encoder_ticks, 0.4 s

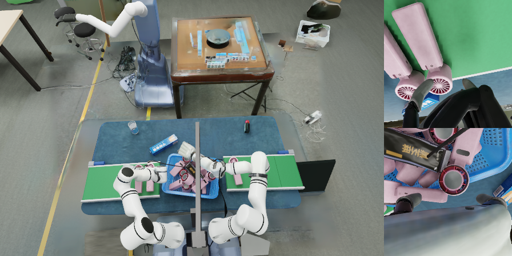R joints 69 -84 36 -103 -2 40 -120, 453 10 190, 22 -14 -97, 56 83 1, 86, tips -1 77 139, -12 149 155, -14 79 84, -31 80 76, -48 86 70. L joints -66 -89 -25 -83 -47 105 41, 389 376 116, 42 -6 -91, 26 96 6, 47, tips 16 86 130, 34 131 146, 27 79 92, 41 82 81, 57 89 63. Camera -125 12 1394, 54 -3 -84, -8 -100 -2
2837,1094,2458,881,2031,2508,685,86,-1,77,139,-12,149,155,-14,79,84,-31,80,76,-48,86,70,1299,1033,1761,1105,1514,3242,2515,47,16,86,130,34,131,146,27,79,92,41,82,81,57,89,63

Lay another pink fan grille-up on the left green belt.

2821,1045,2454,923,1989,2495,686,92,-1,77,139,-12,149,155,-14,79,84,-31,80,76,-48,86,70,1299,1033,1761,1105,1514,3242,2515,54,16,86,130,34,131,146,27,79,92,41,82,81,57,89,63
